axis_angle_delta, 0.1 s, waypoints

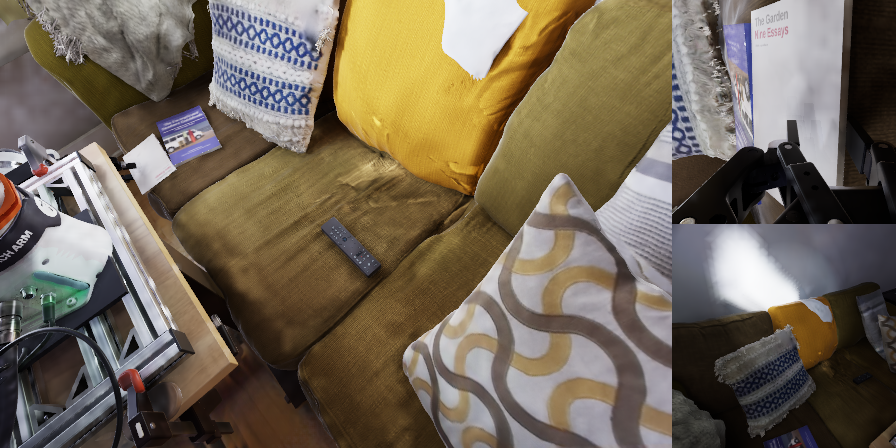R 87 485 160, 89 -16 -43, -42 7 -90, 39. Camera 253 -470 893, 21 44 -87, 77 -63 -13

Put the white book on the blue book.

position: 0.1 -0.2 0.0; rotation: -0.27 0.64 0.72 0.8; gripper: 4.0
